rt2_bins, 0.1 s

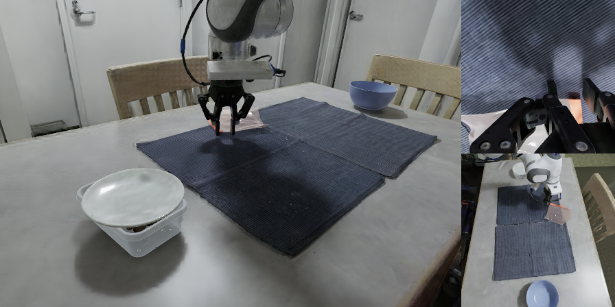R 714 65 22, -3 1 -100, 47 88 -1, 34. Camera 188 513 314, 66 -59 -46, -65 -76 5

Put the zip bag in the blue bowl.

0 128 128 128 128 128 129 156
